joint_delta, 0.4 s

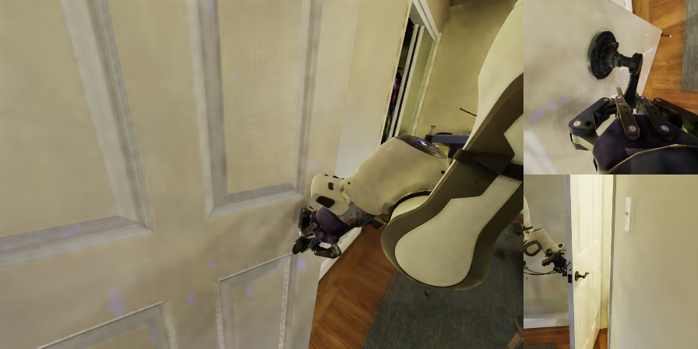R joints 29 32 -13 -136 14 199 -71, 603 115 102, 54 0 -84, -82 24 -52, 20. Camera 395 497 450, 64 -69 -34, -73 -69 1

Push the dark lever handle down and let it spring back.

R462455539472489493526524
